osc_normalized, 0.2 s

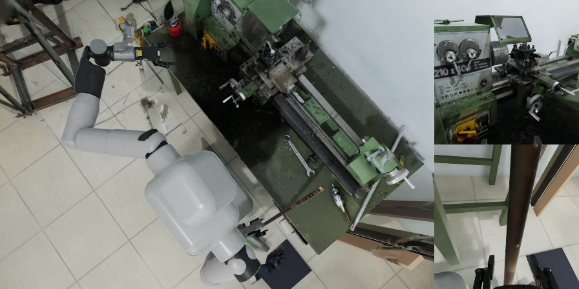R 158 -310 -301, 74 -32 -59, -25 -95 19, 52. L 259 521 246, 82 -50 -28, -52 -85 1, 70. Camera 64 -27 1329, 11 13 -99, 79 -62 0

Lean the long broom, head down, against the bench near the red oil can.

[0.033, -0.013, -0.025, 0.003, 0.003, 0.004, 0.11, 0.000, 0.000, 0.000, 0.000, 0.000, 0.000, -1.00]
